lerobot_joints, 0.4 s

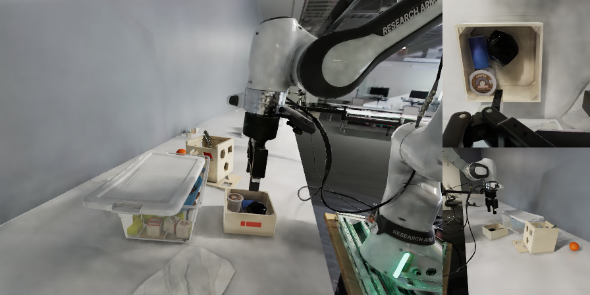R joints -7 -23 25 -148 9 128 -1, 395 125 148, 2 -3 -100, -22 98 -4, 87. Camera 356 619 379, 23 -93 -30, -96 -26 8
{"j1.pos": -7.2, "j2.pos": -23.3, "j3.pos": 25.5, "j4.pos": -147.6, "j5.pos": 9.2, "j6.pos": 127.7, "j7.pos": -0.6, "grip.pos": 100}

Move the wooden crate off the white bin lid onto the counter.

{"j1.pos": -5.6, "j2.pos": -24.7, "j3.pos": 23.8, "j4.pos": -148.0, "j5.pos": 11.6, "j6.pos": 126.0, "j7.pos": -3.8, "grip.pos": 100}
